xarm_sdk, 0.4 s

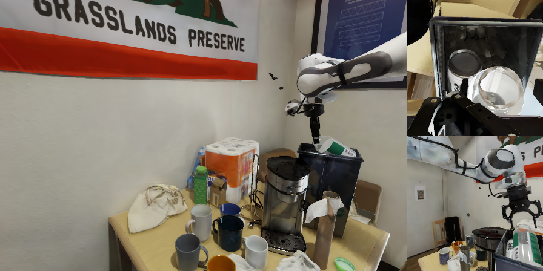R 634 -307 398, -9 -28 -96, 40 -89 23, 76. Camera 299 584 600, 76 -61 -22, -63 -78 0
arm.set_servo_cartesian([634.0, -307.2, 398.4, 166.7, 11.0, 21.9])
arm.set_gripper_position(751)

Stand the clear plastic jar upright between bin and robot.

arm.set_servo_cartesian([633.4, -306.8, 399.0, 166.7, 11.0, 21.9])
arm.set_gripper_position(758)
